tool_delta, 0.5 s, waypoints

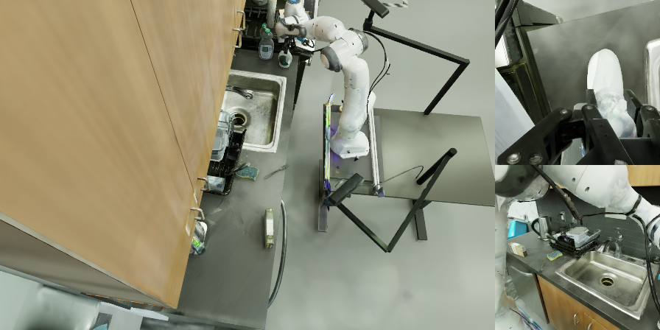R 244 1597 1576, 1 100 0, -38 1 -93, 33. Camera 1856, 1 89 45, 100 -1 0

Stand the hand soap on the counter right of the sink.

R502502499499500500467
